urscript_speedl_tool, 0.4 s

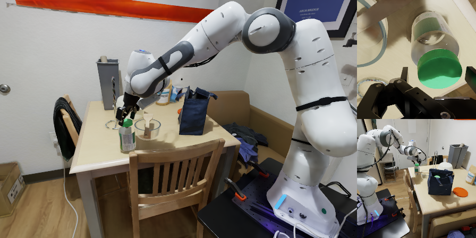R -229 382 759, -27 95 12, -40 0 -92, 80. Camera 537, 3 42 91, 100 -7 0

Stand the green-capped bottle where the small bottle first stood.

speedl(in_tool([0.047, -0.139, -0.170, 0.07, 0.00, 0.21]), a=5)
rq_move(23)
